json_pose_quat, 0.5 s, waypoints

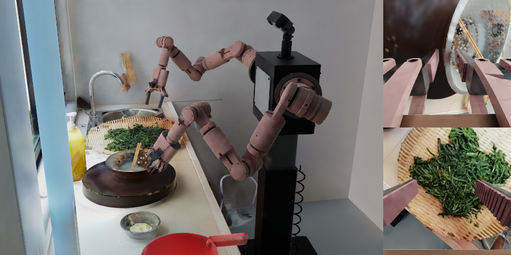R 483 -411 186, 27 26 -93, 70 -71 0, 80. L 509 144 102, 42 -43 -80, 56 -58 60, 27. Camera 521 1713 844, -10 -93 -34, -99 11 0
{"right": {"position": [0.483, -0.411, 0.186], "rotation": [0.071, -0.908, -0.373, -0.177], "gripper": 0.080}, "left": {"position": [0.509, 0.144, 0.102], "rotation": [0.290, 0.880, 0.356, 0.120], "gripper": 0.027}}

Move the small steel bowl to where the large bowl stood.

{"right": {"gripper": 0.081}, "left": {"position": [0.499, 0.154, 0.121], "rotation": [0.286, 0.882, 0.356, 0.116], "gripper": 0.030}}
